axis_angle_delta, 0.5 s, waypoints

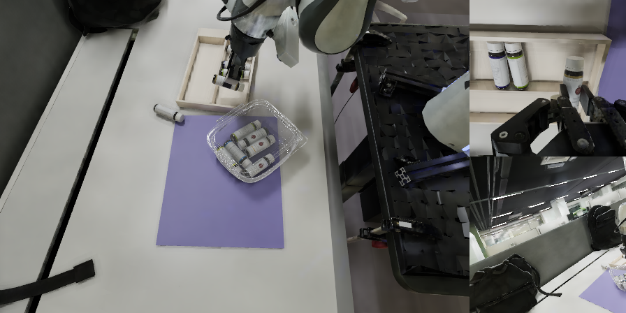R 498 -109 74, 29 -3 -96, 8 100 -1, 22. Camera 452 351 566, 3 -45 -89, -100 -7 0

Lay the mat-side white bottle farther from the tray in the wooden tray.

position: -0.3 0.1 -2.7; rotation: 0.60 -0.80 -0.09 1.0; gripper: 0.0
